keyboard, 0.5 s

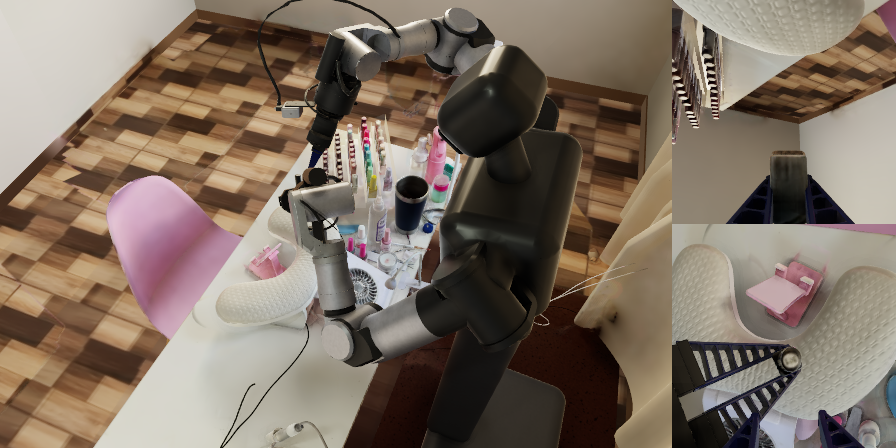R -63 887 926, -40 88 -25, 13 32 94, 35. L -89 960 902, -19 71 68, -96 0 -27, 19. Camera 1217, 0 76 64, 100 0 0

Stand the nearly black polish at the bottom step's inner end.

R> a30 f29 s4 j1 L> x18
